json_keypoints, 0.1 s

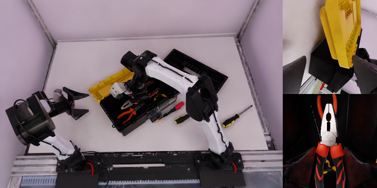R 266 51 125, -25 39 -89, 81 58 3, 59. L 277 297 74, 60 -67 -43, 44 -17 88, 88. Camera -199 -9 956, 51 3 -86, -1 -100 -4
{"right": {"points": [295.5, 4.6, 231.9, 233.6, 28.6, 124.4, 297.8, 74.2, 126.5]}, "left": {"points": [205.1, 377.7, 125.6, 301.1, 287.8, 121.2, 253.6, 306.4, 26.2]}}

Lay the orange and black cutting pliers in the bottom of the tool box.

{"right": {"points": [293.4, 0.9, 211.3, 247.1, 32.9, 103.6, 278.5, 54.9, 103.5]}, "left": {"points": [205.3, 377.8, 125.6, 301.3, 287.8, 121.3, 253.5, 306.6, 25.9]}}
